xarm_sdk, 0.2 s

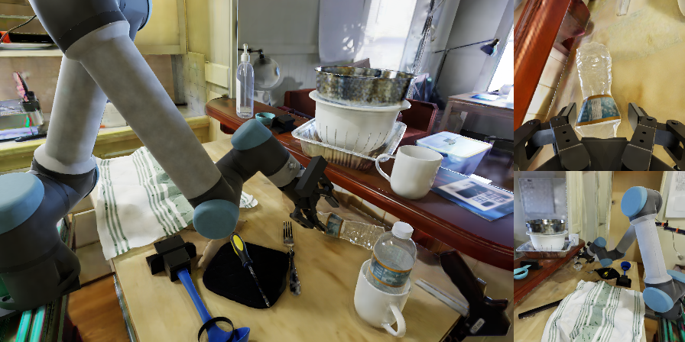R 595 -263 76, 59 -38 -71, -81 -29 -52, 61. Camera 117 -603 472, 53 71 -45, 81 -58 4
arm.set_servo_cartesian([594.7, -263.0, 76.2, -144.0, -28.7, -89.5])
arm.set_gripper_position(608)

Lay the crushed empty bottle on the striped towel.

arm.set_servo_cartesian([602.6, -261.5, 72.1, -142.0, -30.5, -89.4])
arm.set_gripper_position(609)
